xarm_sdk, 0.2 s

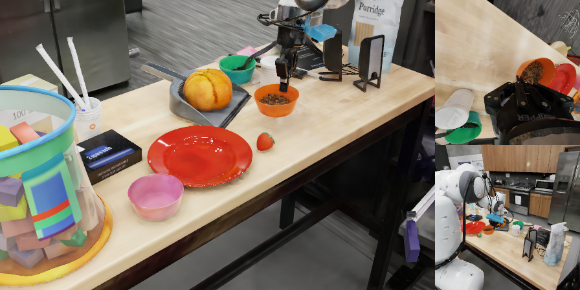R 510 179 104, -9 24 -97, -22 94 25, 3. Camera -157 1220 721, 55 -63 -55, -75 -66 0
arm.set_servo_cartesian([510.0, 178.9, 104.2, 165.6, -1.8, -166.3])
arm.set_gripper_position(31)

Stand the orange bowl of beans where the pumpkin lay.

arm.set_servo_cartesian([482.9, 112.7, 92.4, 165.9, -0.5, -168.9])
arm.set_gripper_position(1)
